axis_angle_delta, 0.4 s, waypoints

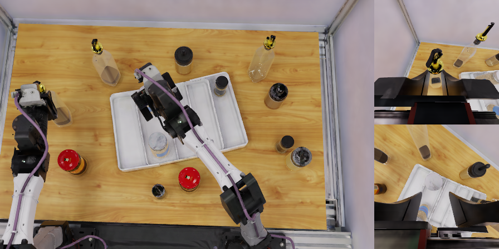R 429 23 186, 61 45 -65, 60 -80 1, 76. L 408 342 257, 96 14 -25, 14 -99 -1, 29. Camera 17 -92 1465, 25 1 -97, 3 -100 0

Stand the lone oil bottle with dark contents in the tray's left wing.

right position: 9.4 -6.4 3.1; rotation: 0.41 -0.64 -0.64 15.5; gripper: 8.7
left position: -7.0 -10.2 8.9; rotation: -0.13 -0.49 -0.86 14.4; gripper: 1.6
